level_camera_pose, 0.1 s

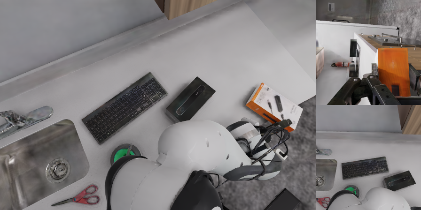R 509 727 160, 91 19 37, -14 98 -16, 43. Camera 776, 0 95 32, 100 0 0
R627682290591519537486598484043

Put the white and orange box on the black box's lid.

R626675290591519537486598484004
